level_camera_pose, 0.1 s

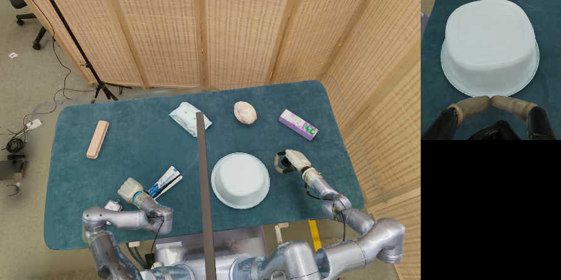R 259 1119 396, -66 74 -10, -14 0 99, 0, tips 7 103 104, -4 108 139, -13 81 90, -30 76 87, -48 78 84. L -306 1156 310, 27 92 28, -78 3 62, 55, tips 7 84 128, 23 131 143, 29 76 97, 41 77 77, 57 76 69. Camera 1231, -1 91 42, 100 1 0
R565780349434574490486500599000t500500500i500500500m500500500r500500500l500500500 L424789327527592528422503562055t500500500i500500500m500500500r500500500l500500500

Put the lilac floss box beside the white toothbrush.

L416790323524593527420503559069t500497502i500503500
